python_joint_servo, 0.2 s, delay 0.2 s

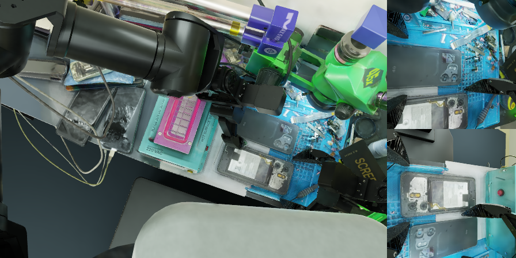R joints -3 -62 39 -124 -8 27 45, 269 -128 4, 2 60 -80, 100 -2 0, 92. L joints 98 148 65 -102 58 31 -14, 367 -22 2, -1 -50 -86, -100 3 0, 92. Camera 151 55 838, 19 6 -98, 32 -95 0
right.servo_j([-0.058, -1.074, 0.685, -2.163, -0.143, 0.475, 0.787])
right.gripper.move(0.092)
left.servo_j([1.705, 2.582, 1.129, -1.777, 1.014, 0.546, -0.239])
left.gripper.move(0.092)

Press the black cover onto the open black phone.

right.servo_j([-0.066, -1.072, 0.691, -2.167, -0.137, 0.488, 0.795])
right.gripper.move(0.066)
left.servo_j([1.703, 2.589, 1.131, -1.774, 1.019, 0.555, -0.240])
left.gripper.move(0.060)
